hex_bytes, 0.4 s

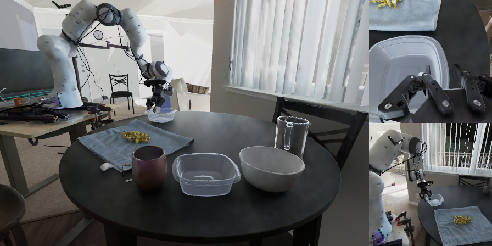R -208 266 1151, -28 70 -65, -84 14 52, 48. Camera 313, 0 29 96, 100 0 0

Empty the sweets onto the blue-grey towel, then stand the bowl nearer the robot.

8D08126378008027EB31F
